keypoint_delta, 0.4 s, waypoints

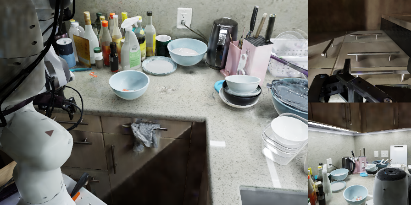R -383 743 886, 0 100 5, -99 0 11, 85. Camera 766, 0 60 80, 100 0 0

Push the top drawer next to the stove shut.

done
